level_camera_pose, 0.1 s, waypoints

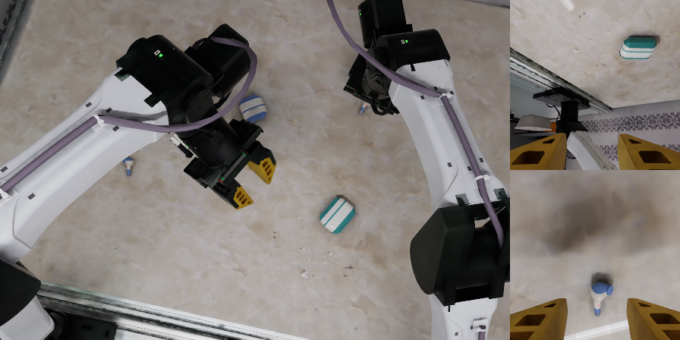R 205 731 326, 12 96 24, 88 1 -48, 37. L -3 602 124, 50 76 -42, 65 0 76, 29. Camera 779, -1 97 24, 100 1 0
R551683332512596524588501452037 L499651281550576458565500576029

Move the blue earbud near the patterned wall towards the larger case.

R552688332512596523588500452036 L499651281550576458565499576028
